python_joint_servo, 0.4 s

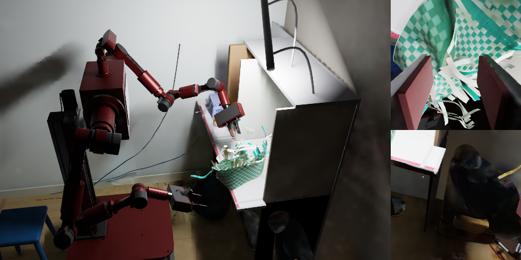R joints 74 -67 -81 -126 17 44 -8, 389 -418 114, 92 0 -39, 11 -96 27, 92. L joints -131 -104 116 -71 -48 73 -85, 635 -11 185, 16 -82 -54, 71 -29 64, 35. Camera 208 -1553 1291, 11 82 -56, 99 -14 0
right.servo_j([1.292, -1.165, -1.412, -2.199, 0.299, 0.764, -0.132])
right.gripper.move(0.092)
left.servo_j([-2.283, -1.821, 2.016, -1.247, -0.834, 1.274, -1.476])
left.gripper.move(0.035)

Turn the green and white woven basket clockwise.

finish()
